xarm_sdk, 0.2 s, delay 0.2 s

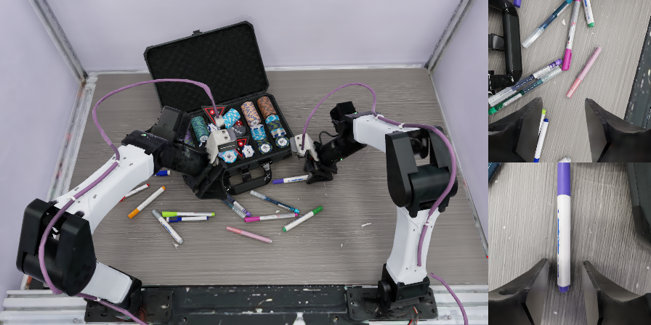R 342 -142 19, -9 70 -71, 99 14 1, 36. L 245 83 146, 1 -76 -65, -91 -27 30, 42. Camera -159 8 951, 50 2 -86, -1 -100 -3
right.set_servo_cartesian([341.6, -142.4, 18.5, 179.5, -44.7, 98.2])
right.set_gripper_position(352)
left.set_servo_cartesian([244.9, 82.9, 146.5, 155.2, -44.4, -55.4])
left.set_gripper_position(417)

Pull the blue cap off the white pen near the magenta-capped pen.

right.set_servo_cartesian([340.3, -143.6, 15.7, 179.4, -44.3, 98.2])
right.set_gripper_position(346)
left.set_servo_cartesian([245.1, 83.1, 146.3, 155.2, -44.4, -55.4])
left.set_gripper_position(410)
